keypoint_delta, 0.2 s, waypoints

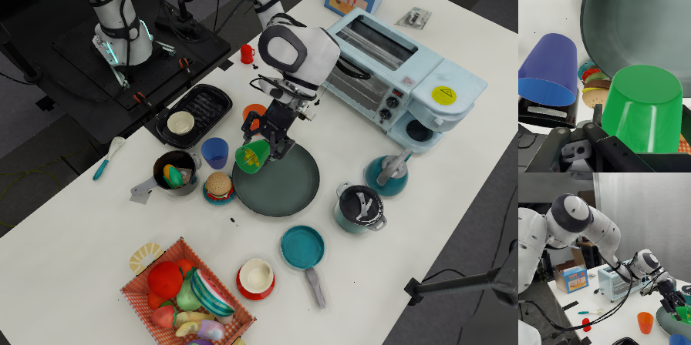R -8 771 442, -50 72 -47, 76 11 -64, 71. Camera 880, 1 89 45, 100 -1 0

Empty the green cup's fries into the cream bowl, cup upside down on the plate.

R481484526517504510447501549
